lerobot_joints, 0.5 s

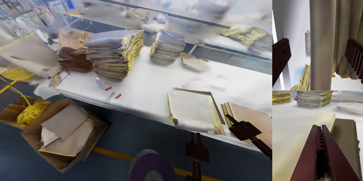R joints 132 -43 -75 -108 76 42 -24, 673 -453 228, 91 35 -23, 36 -93 0, 0. L joints 49 115 -16 -71 92 61 6, 507 -181 150, 97 -24 -1, -1 0 -100, 60. Base. Camera 456 361 817, 50 -3 -87, 11 -99 9
{"right_j1.pos": 132.3, "right_j2.pos": -42.8, "right_j3.pos": -75.1, "right_j4.pos": -107.7, "right_j5.pos": 76.3, "right_j6.pos": 41.8, "right_j7.pos": -24.2, "right_grip.pos": 0, "left_j1.pos": 48.9, "left_j2.pos": 115.0, "left_j3.pos": -16.0, "left_j4.pos": -70.9, "left_j5.pos": 92.4, "left_j6.pos": 61.1, "left_j7.pos": 6.1, "left_grip.pos": 65, "forward.pos": 0.0, "left.pos": 0.0, "turn_left.pos": 0.0}

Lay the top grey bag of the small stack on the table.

{"right_j1.pos": 132.3, "right_j2.pos": -42.8, "right_j3.pos": -75.1, "right_j4.pos": -107.7, "right_j5.pos": 76.3, "right_j6.pos": 41.8, "right_j7.pos": -24.2, "right_grip.pos": 0, "left_j1.pos": 45.3, "left_j2.pos": 114.6, "left_j3.pos": -15.3, "left_j4.pos": -70.5, "left_j5.pos": 88.3, "left_j6.pos": 62.1, "left_j7.pos": 6.1, "left_grip.pos": 65, "forward.pos": 0.0, "left.pos": 0.0, "turn_left.pos": 0.0}
